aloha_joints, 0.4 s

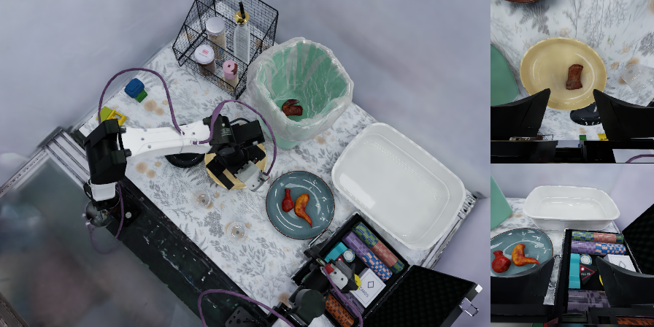R joints 1 81 4 69 5 -5, 327 -319 89, 98 -8 -16, -7 -99 11, 91. L joints -33 116 91 -58 14 63, 334 82 67, -1 -27 -96, -99 10 -1, 91. Camera 188 -95 963, 18 16 -97, 66 -75 0
[-0.567, 2.023, 1.591, -1.004, 0.244, 1.093, 0.99, 0.014, 1.420, 0.065, 1.200, 0.087, -0.080, 0.99]

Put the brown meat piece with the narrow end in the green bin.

[-0.563, 2.023, 1.597, -1.020, 0.250, 1.089, 1.00, 0.014, 1.420, 0.065, 1.200, 0.087, -0.080, 0.99]
